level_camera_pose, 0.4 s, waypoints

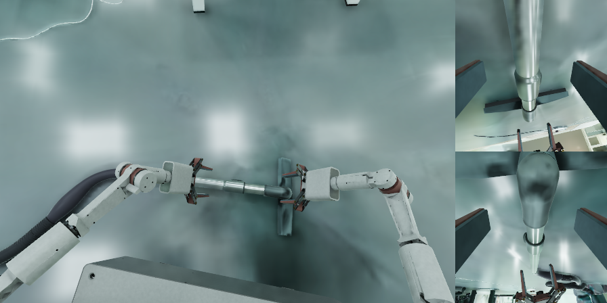R 197 835 147, -52 85 7, -14 0 -99, 77. L -47 851 170, 56 83 9, 13 -19 97, 78. Base. Camera 934, 2 95 31, 100 -2 0
R549709287448585507486500401077 L488713293556583509513481597078 B500500500

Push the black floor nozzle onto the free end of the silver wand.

R553698285448585507487500401078 L482703291556583509513481597078
